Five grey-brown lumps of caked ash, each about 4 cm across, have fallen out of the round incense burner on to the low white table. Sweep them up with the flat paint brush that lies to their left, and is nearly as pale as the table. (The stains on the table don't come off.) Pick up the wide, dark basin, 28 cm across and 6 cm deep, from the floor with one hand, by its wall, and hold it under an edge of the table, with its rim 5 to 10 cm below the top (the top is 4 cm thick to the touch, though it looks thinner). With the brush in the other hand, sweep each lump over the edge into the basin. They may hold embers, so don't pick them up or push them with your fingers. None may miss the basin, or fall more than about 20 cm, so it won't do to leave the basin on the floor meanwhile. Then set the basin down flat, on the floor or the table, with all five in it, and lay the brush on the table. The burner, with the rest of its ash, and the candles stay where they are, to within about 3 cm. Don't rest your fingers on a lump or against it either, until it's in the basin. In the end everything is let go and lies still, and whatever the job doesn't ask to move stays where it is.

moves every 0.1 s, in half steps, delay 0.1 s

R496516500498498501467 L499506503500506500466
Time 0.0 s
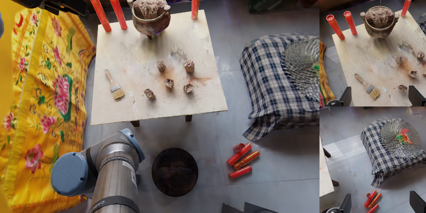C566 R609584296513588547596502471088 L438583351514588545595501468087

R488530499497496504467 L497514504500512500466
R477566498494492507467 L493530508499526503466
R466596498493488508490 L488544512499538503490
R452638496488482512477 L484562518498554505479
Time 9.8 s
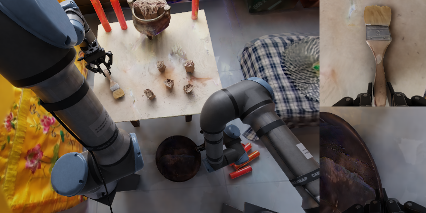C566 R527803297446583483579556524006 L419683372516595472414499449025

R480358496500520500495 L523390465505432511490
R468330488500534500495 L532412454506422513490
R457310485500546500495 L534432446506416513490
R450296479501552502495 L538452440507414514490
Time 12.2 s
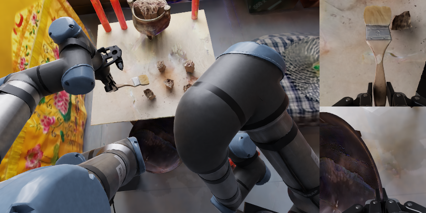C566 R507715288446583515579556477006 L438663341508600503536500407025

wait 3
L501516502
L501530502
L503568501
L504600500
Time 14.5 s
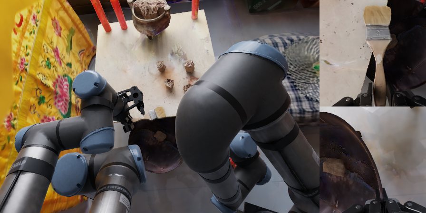C566 R508715288445582515579557477006 L455672308508600503536500407025

R572496504 L494440680499522498490
R566496504 L498466707500526500490
R546496503 L503486722502530499490
R529498502 L505498727502530499490
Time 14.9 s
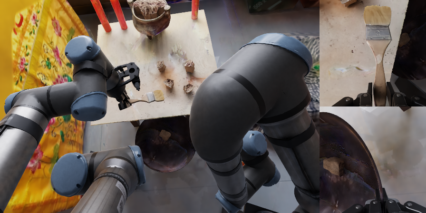C566 R517714289446583514580555477006 L454662327509600502528500404025

R516498501 L507504731500532500490
R509498500 L507506731500532500490
R504498500 L507506731500530500490
L506506729500530500490
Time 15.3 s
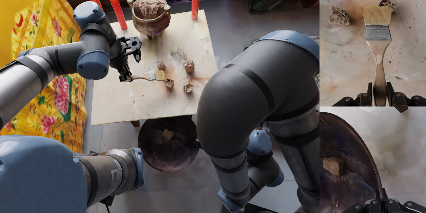C566 R519714289447583514580555477006 L454662354509600501515500401025

L505506708500528500490
L505506685500524500490
L503506642500520500490
L504504607500514500490
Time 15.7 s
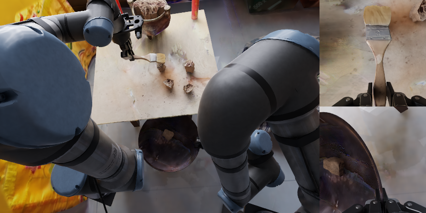C566 R520714289447583514580555477006 L455662380509600500504500400025

L501504568500510500490
L502502541
L501502522
L501502511
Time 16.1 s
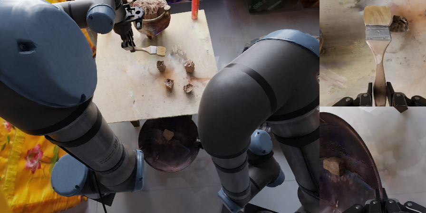C566 R520714289447583514580555477006 L455662389509600500499500400025

L500502504
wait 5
L500516500
L500530500
L498570501
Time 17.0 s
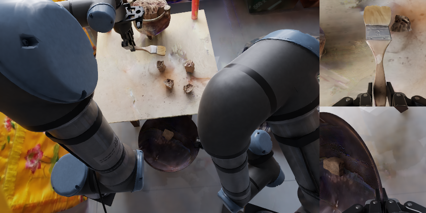C566 R519714289446583514580555477006 L455663391509600500498500400025

L498604501501498502490
L505602497501514502490
L511588495501532502490
L522560490500554500490
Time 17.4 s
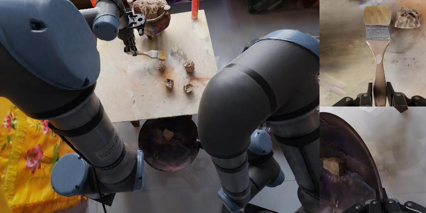C566 R519714289446583514580555477006 L455673391509600500497500400025

L526536485500570500490
L518518467500570500490
L507510448500564500490
L478506411500522500490
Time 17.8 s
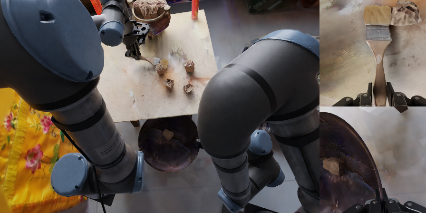C566 R519714289447583514580555477006 L458678389508600498472500404025

L454500378500484500490
L440500349500450500490
L436500331500428500490
L448500319500418500490
